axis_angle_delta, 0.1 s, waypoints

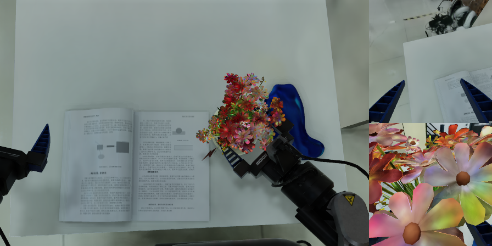R 339 -129 82, 75 63 -22, 65 -76 0, 102. L 339 313 235, 79 -22 -58, -27 -96 0, 102. Camera 171 6 1043, 19 -1 -98, -6 -100 0

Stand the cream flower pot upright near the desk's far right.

right position: 3.0 1.9 0.6; rotation: 0.52 -0.49 0.71 1.5; gripper: 6.1
